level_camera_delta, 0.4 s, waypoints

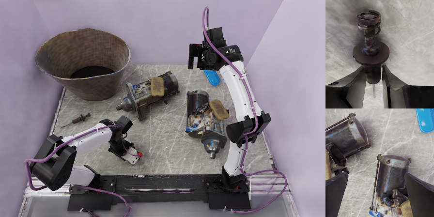R 186 648 616, -10 71 69, 100 8 5, 88. L -176 941 316, 20 97 -15, -56 -1 -83, 23. Camera 960, 3 86 52, 100 -3 0

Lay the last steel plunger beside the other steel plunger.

R479509492500500500501 L493449504500496500486
